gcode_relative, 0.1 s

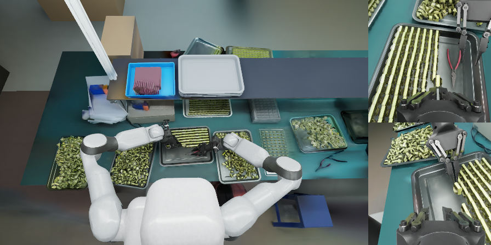R 383 -119 90, -6 73 -68, 97 -12 -22, 29. L 441 -46 74, -1 -57 -82, -98 -14 11, 7. Camera 67 -36 1339, 40 -2 -92, -2 -100 2

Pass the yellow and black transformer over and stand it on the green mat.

T1 G91 G1 X-6.9 Y1.0 Z14.4 A5.5 B3.4 C-3.4 S29.1
T2 G91 G1 X-9.0 Y1.8 Z14.9 A-6.1 B3.5 C3.1 S1.8
